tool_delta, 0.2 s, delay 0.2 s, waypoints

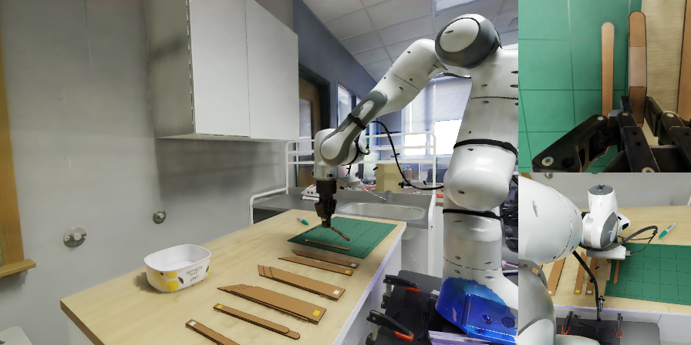R 241 266 923, -2 100 -3, -65 -3 -76, 16. Camera 362, 0 7 100, 100 4 0

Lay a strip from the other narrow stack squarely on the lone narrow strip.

R484474551504500499484
